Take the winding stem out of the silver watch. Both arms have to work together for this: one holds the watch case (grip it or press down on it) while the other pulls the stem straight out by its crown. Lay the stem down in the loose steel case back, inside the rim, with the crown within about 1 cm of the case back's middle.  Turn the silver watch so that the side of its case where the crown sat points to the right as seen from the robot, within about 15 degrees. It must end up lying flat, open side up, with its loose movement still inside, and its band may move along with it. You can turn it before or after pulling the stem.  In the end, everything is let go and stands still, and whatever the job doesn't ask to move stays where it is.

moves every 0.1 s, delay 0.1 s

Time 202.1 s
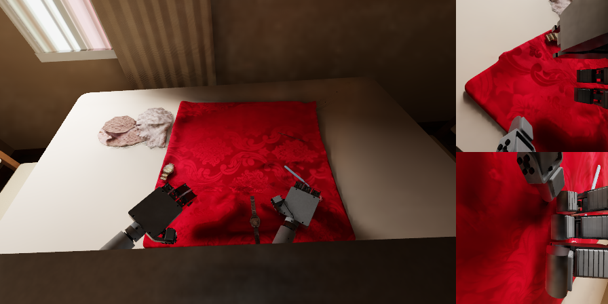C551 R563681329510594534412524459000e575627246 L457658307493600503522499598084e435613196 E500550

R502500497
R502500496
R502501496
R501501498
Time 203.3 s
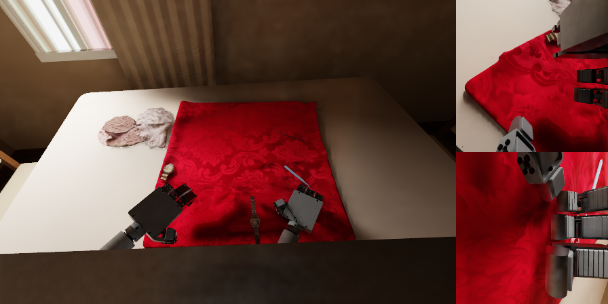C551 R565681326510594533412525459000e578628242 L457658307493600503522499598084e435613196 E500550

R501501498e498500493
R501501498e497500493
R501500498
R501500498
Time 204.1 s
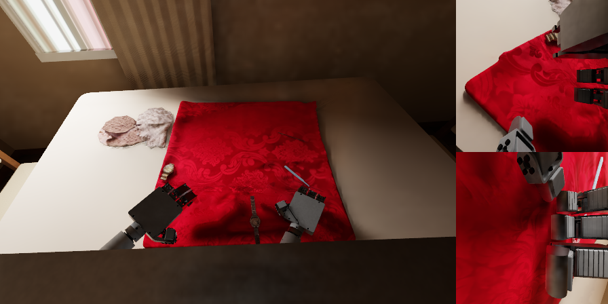C551 R566681325510594534412524459000e578629240 L457658307493600503522499598084e435613196 E500550

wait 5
R500500500
hold
hold
R500499500
R500498500
R500497500500500500514
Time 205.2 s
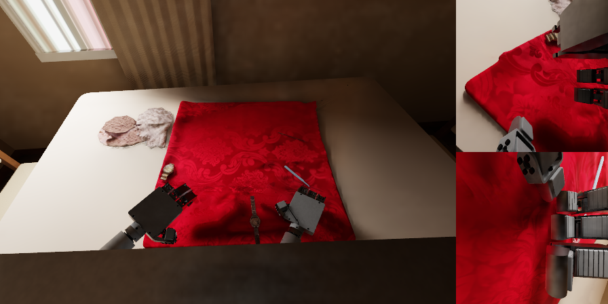C551 R566681324511594533412525459000e578629239 L457658307493600503522499598084e435613196 E500550

R500496500500500500507
R500495501500500500513
R500494501500500500513
R499495500501500500513
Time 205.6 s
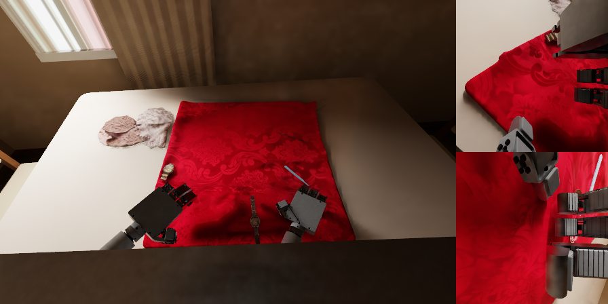C551 R566679324511594532412525459015e579629238 L457658307493600503522499598084e435613196 E500550

R499496500500500500508
R500497501
Re498499495
Re497499496
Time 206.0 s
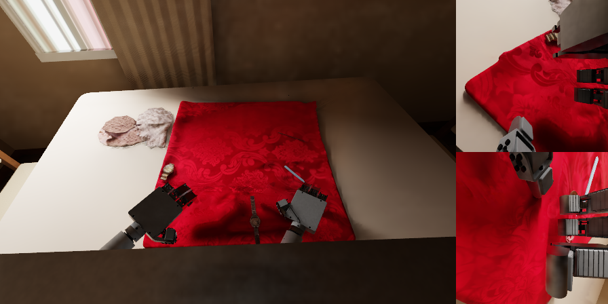C551 R566678324511594533413525458022e580629237 L457658307493600503522499598084e435613196 E500550

hold
hold
hold
R499499501500500502500
R499497501499500503500
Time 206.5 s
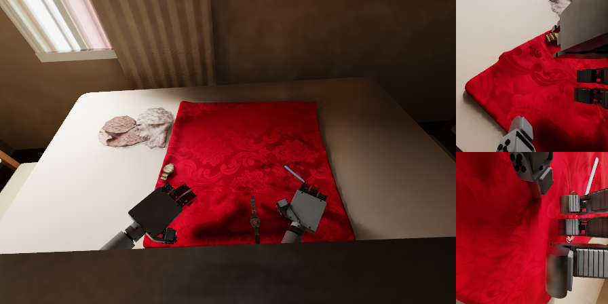C551 R566677325510594532412524459022e580629236 L457658307493600503522499598084e435613196 E500550

R497495502496500505511
R495494503495500507511
R494495502496499506516
R494497501496499505513
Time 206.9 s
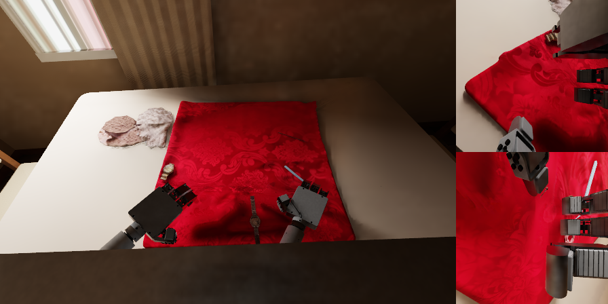C551 R564675325503597526411514457038e580629233 L457658307493600503522499598084e435613196 E500550

R494497501497500505506e493498490
R496498501499500503500e492497491
R497499500499500502500
R496499500498500503500
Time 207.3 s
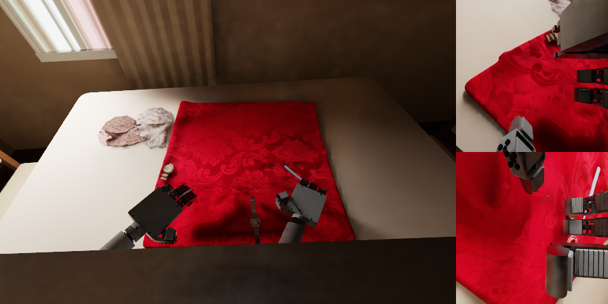C551 R562674326498597523411509456043e579629230 L457658307493600503522499598084e435613196 E500550

R496499500498500503500
R496500500498500503500
R496500500
R496499500499500502500
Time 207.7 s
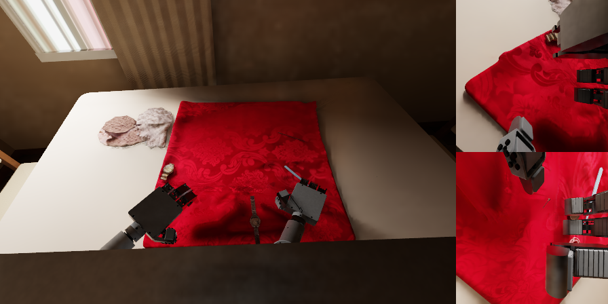C551 R561674325495598520410504456043e579629229 L457658307493600503522499598084e435613196 E500550

hold
R499500501499500501500
R498501501
R497501501499500502500
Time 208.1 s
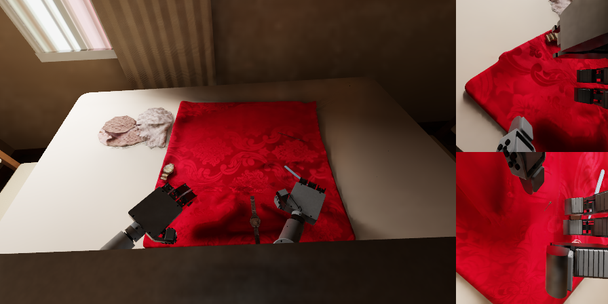C551 R560674325493598518410502456043e578628229 L457658307493600503522499598084e435613196 E500550

R498500501
R498500501499500501500
R498501500499501501500
R498500501499501502500
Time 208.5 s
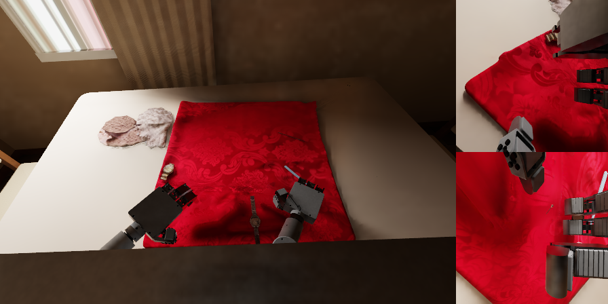C551 R558674326491598517410499456043e578628229 L457658307493600503522499598084e435613196 E500550

hold
R500501501
R500502501
R500503501
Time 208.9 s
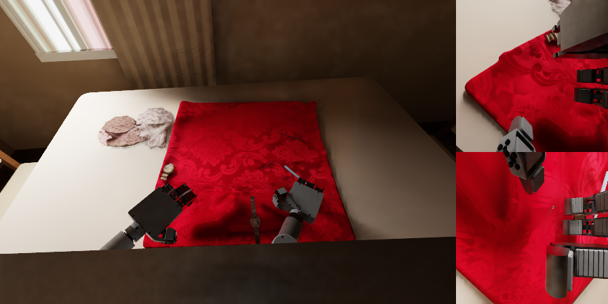C551 R558675325490598516410497457043e577628229 L457658307493600503522499598084e435613196 E500550

R500503501
R500501501
hold
hold
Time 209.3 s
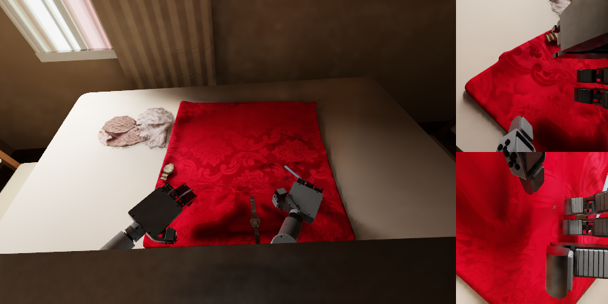C551 R558675326489598516410497457043e577628229 L457658307493600503522499598084e435613196 E500550

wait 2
R500501500
R499502499
R499502499
R499502499
R499502499
R499503498
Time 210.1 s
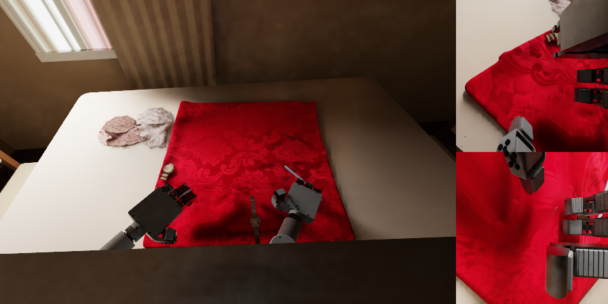C551 R558676326490598516410498456043e577628230 L457658307493600503522499598084e435613196 E500550

R500500500
R500500500
hold
hold
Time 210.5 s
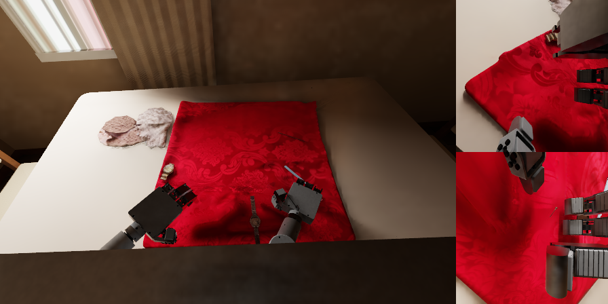C551 R558676326490598516410498457043e576628230 L457658307493600503522499598084e435613196 E500550

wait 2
R500502500
R500503500
R500502500
R500502499500498500500
R499501498499496500500
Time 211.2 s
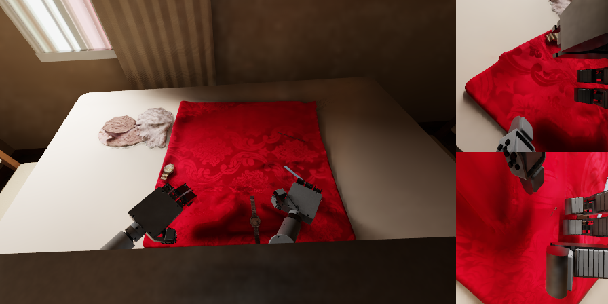C551 R558676326490598516410498456042e577628229 L457658307493600503522499598084e435613196 E500550

R499501497499495500500
R499501496500495500500
R500501497
R500501498500498500500
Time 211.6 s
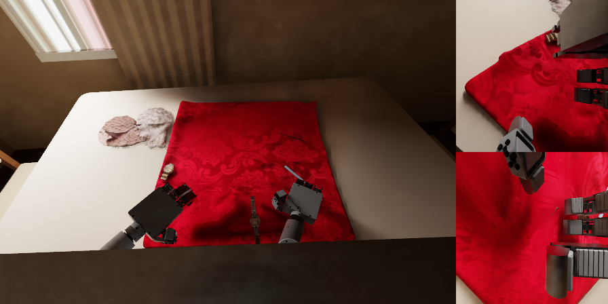C551 R558676325488598516413498451043e580629227 L457658307493600503522499598084e435613196 E500550

R500502497500497500500
R500502497500497500500e501499490
R500501497499497500500e499498490
R499501497499497500500
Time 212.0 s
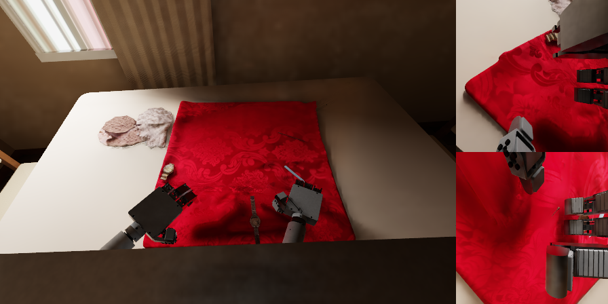C551 R557676324488598515415498447044e582629225 L457658307493600503522499598084e435613196 E500550

R499501497500497500500
R500501498
R500502498500498500500
R500502497500497500500
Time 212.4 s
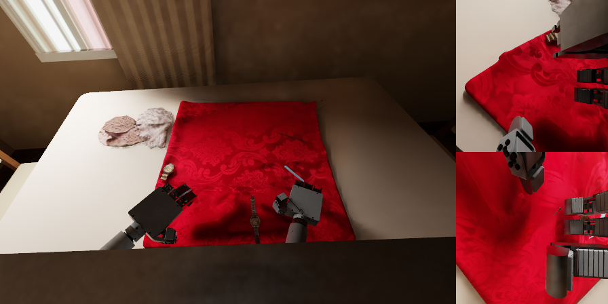C551 R557676323488598515417498444044e583629222 L457658307493600503522499598084e435613196 E500550

R500501497e501499491
R500501498e497498492
R500501498499497500500
R500501497500495500500
